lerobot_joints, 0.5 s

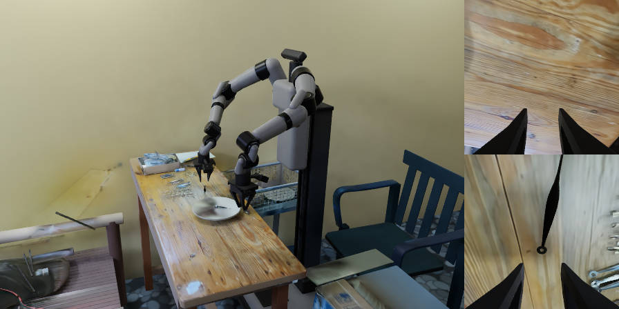R joints -58 28 -82 -93 15 57 -40, 409 -78 38, 0 1 -100, 100 -9 0, 33. L joints -61 57 -61 -59 -72 -68 -20, 411 437 142, 1 2 -100, -31 95 1, 28. Camera 907 1705 839, -32 -88 -34, -94 34 0
{"right_j1.pos": -57.9, "right_j2.pos": 28.1, "right_j3.pos": -81.6, "right_j4.pos": -92.8, "right_j5.pos": 14.5, "right_j6.pos": 57.2, "right_j7.pos": -39.8, "right_grip.pos": 37, "left_j1.pos": -60.7, "left_j2.pos": 57.5, "left_j3.pos": -60.6, "left_j4.pos": -59.4, "left_j5.pos": -72.1, "left_j6.pos": -68.4, "left_j7.pos": -20.2, "left_grip.pos": 31}

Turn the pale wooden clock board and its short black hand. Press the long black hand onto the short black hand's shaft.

{"right_j1.pos": -56.4, "right_j2.pos": 27.2, "right_j3.pos": -81.4, "right_j4.pos": -91.2, "right_j5.pos": 13.6, "right_j6.pos": 56.7, "right_j7.pos": -39.2, "right_grip.pos": 38, "left_j1.pos": -60.7, "left_j2.pos": 57.5, "left_j3.pos": -60.6, "left_j4.pos": -59.4, "left_j5.pos": -72.1, "left_j6.pos": -68.4, "left_j7.pos": -20.2, "left_grip.pos": 32}
